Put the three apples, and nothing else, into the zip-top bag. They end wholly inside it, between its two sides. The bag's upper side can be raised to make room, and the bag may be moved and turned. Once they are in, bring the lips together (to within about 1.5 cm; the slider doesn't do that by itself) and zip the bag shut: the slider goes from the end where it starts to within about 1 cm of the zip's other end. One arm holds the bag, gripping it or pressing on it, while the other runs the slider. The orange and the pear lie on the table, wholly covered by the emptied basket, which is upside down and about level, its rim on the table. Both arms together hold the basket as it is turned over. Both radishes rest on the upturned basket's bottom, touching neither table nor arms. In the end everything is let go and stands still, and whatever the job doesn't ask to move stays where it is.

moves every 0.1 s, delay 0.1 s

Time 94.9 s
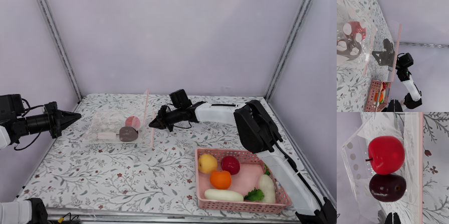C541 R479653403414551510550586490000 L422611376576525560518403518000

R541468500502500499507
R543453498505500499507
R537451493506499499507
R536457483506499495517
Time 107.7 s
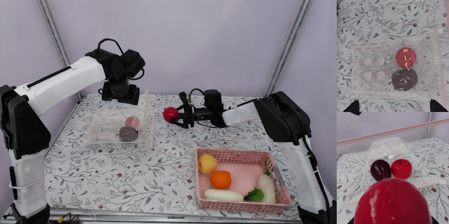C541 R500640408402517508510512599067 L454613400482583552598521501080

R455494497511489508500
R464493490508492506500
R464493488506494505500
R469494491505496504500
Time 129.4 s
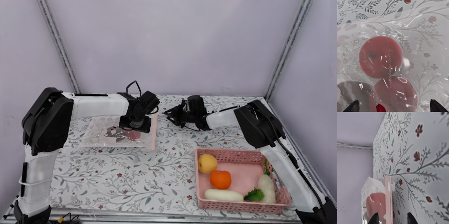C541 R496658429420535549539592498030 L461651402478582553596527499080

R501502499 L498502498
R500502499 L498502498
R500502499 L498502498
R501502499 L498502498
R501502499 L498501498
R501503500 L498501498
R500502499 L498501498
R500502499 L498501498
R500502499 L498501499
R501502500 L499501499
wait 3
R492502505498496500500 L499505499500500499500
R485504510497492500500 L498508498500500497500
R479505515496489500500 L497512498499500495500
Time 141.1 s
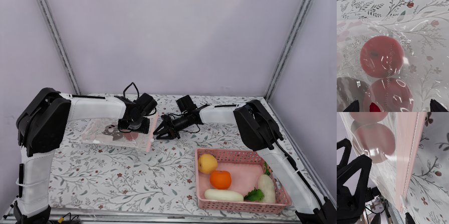C541 R485657391411540477542591495026 L460652403479579558597525501080

R503507501 L501517495494500496500
L501517495494500496500
R499496500 L501517495494500496500
R499496499 L501517494493500496500
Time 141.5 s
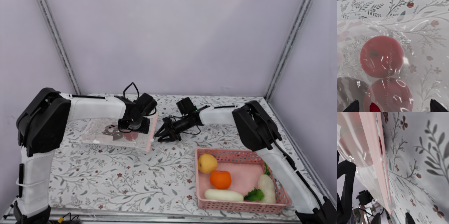C541 R486660391412542478545589493026 L460652403479579558597525501080

R499496499 L500517494493500496500
R499496499 L500517494493500496500
R499496500 L501517495493500496500
R499496499 L501517495494500496500
R499496499 L501517495494500496500
R499496500 L501517495494500496500
R499496500 L501517494493500496500
R499496500 L500518494493500496500
R499496500 L500517494493500496500
R499496500 L501517495493500496500
R499497499 L501517494493500496500
R499497499 L501517495494500496500
R500497500 L501517495494500496500
R495498499 L501517495494500496500
R491500498 L501517494493500496500
R486502497 L500517494493500496500
R484504498 L500518494493500496500
R486506498 L501517495493500496500
R490510498 L501517495494500496500
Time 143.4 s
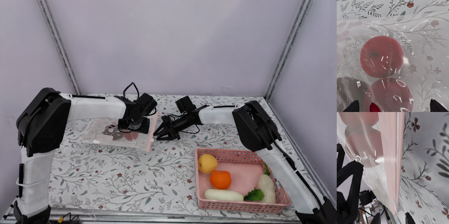C541 R483657391412541478543590496026 L460652403479579558597525501080

R495514499498501499495 L501517495493500496500
R497516501497502499495 L501517495494500496500
R498516501498502499490 L501517494493500496500
R498515501498501498490 L501517495494500496500
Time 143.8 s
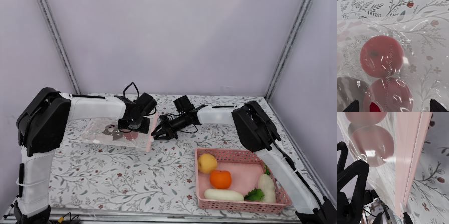C541 R482657391411540478542591495019 L460652403479579558597525501080

R499514499498501498491 L501517495493500496500
R500511498498500498493 L501517495494500496500
R501510497498500498495 L501517495493500496500
R501508497498500498495 L501517495494500496500
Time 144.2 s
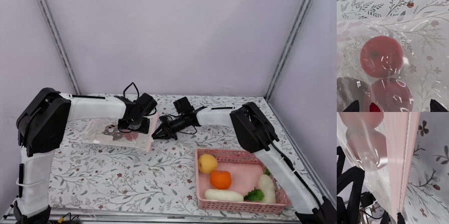C541 R481659392411540479542590494003 L460652403479579558597525501080

R501506497 L501517495493500496500
R501504497 L501517495494500496500
R501504497 L501517495493500496500
R501504497 L501517495494500496500
R500504492 L501517495493500496500
R500503486498499499500 L501517495494500496500
R500503482 L501517495493500496500
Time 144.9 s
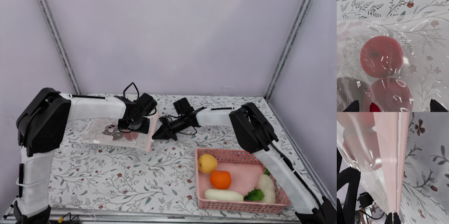C541 R481660390411539477541591495000 L460652403479579558597525501080

R500502478498498498500 L501517495494500496500
R500502478497499497500 L501517495493500496500
R500502479498499497500 L501517495493500496500
R500502480498500497500 L501517495493500496500
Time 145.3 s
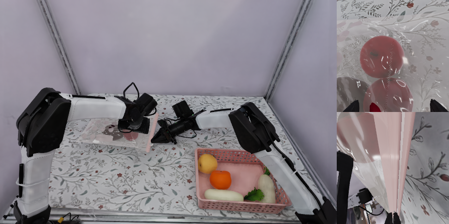C541 R480660385411539475541591495000 L460652403479579558597525501080

R501502481498500497500 L501517495494500496500
R501501486498500497500 L501517495494500496500
R502502489498501497500 L501517495493500496500
R502501490499501497500 L500517494493500496500
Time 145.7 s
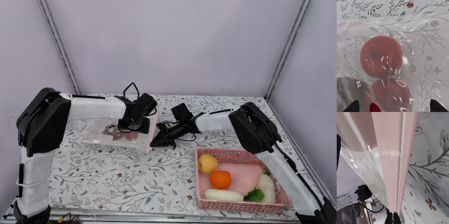C541 R479660380412539473541591495000 L460652403479579558597525501080

R503501489499501497500 L500517494493500496500
R503501489498501497500 L501517495493500496500
R503501489498501497500 L501517495493500496500
R503501487497501497500 L501517494493500496500
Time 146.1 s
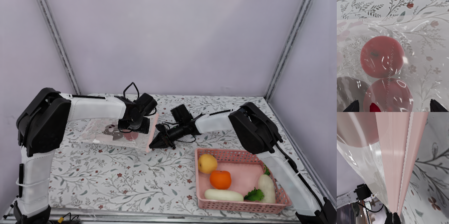C541 R479660379411538474541591496000 L460652403479579558597525501080

R503501488497501497500 L501517494493500496500
R503501489497500497500 L500518494493500496500
R504501491497500497500 L500518494493500496500
R504501492497500497500 L500517494493500496500
